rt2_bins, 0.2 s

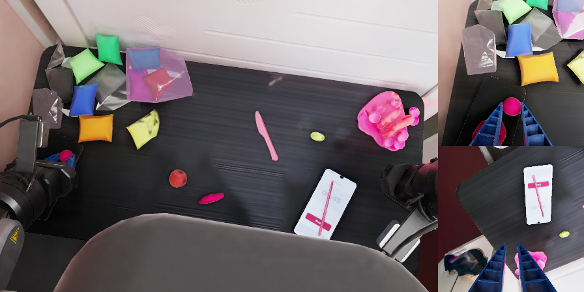R 270 -292 132, 2 4 -100, 44 90 4, 16. L 259 300 27, 59 -5 -81, 5 -99 10, 26. Camera 140 -14 941, 20 3 -98, 16 -99 0

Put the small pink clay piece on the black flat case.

0 128 128 128 128 128 128 210 128 128 136 128 128 128 161
